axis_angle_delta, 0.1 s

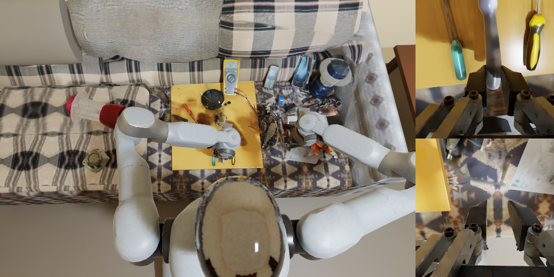R 365 -323 131, 2 -1 -100, -6 -100 0, 24. L 341 -32 48, 1 0 -100, -12 -99 0, 17. Camera 17 45 1333, 32 -1 -95, -3 -100 0

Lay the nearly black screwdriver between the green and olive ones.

right position: 0.0 0.0 0.0; rotation: -0.19 -0.05 0.98 0.1; gripper: 2.4
left position: -0.3 0.0 -2.6; rotation: 0.27 0.22 0.94 1.4; gripper: 0.0
